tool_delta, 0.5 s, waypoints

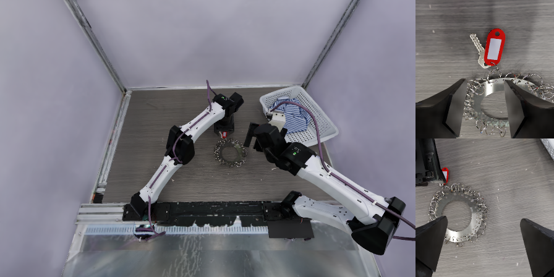R 195 660 370, 3 57 82, 98 14 -13, 89. L 59 806 490, -1 97 23, 100 0 1, 46. Camera 856, -2 87 49, 100 3 0

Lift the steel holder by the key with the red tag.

L507505529499504500499
